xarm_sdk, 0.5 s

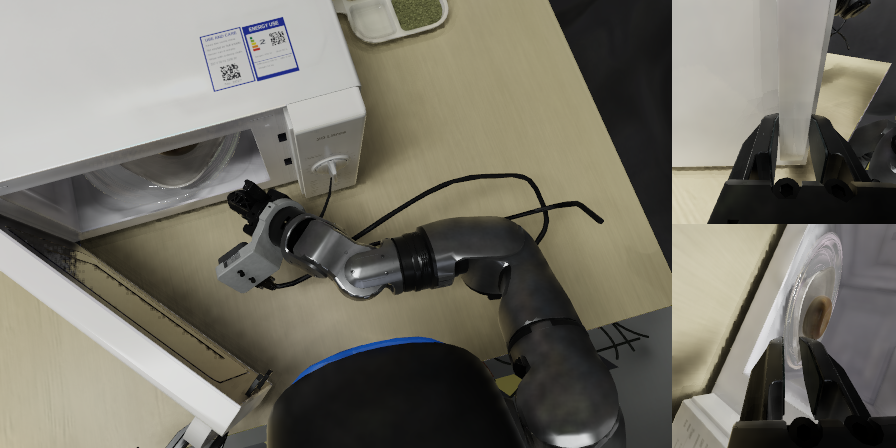R 319 98 106, 63 53 -57, 39 41 82, 12. L 63 177 113, 62 -77 -14, -78 -62 -1, 21. Camera 109 22 708, 24 -6 -97, -26 -97 0
right.set_servo_cartesian([319.4, 97.5, 105.9, 124.7, 2.8, 132.4])
right.set_gripper_position(124)
left.set_servo_cartesian([62.9, 176.7, 112.5, -177.1, -82.1, -54.2])
left.set_gripper_position(218)

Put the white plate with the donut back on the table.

right.set_servo_cartesian([344.2, 109.3, 101.7, 131.3, 5.5, 130.6])
right.set_gripper_position(121)
left.set_gripper_position(0)
